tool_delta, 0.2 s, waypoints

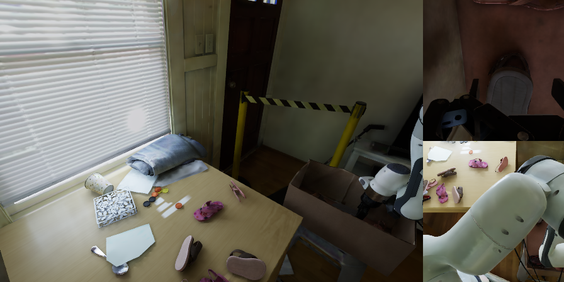R 758 828 690, 1 99 16, -66 12 -74, 85. Camera 754, 2 52 85, 100 -3 0

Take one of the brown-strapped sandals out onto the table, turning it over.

R498504508499499502495
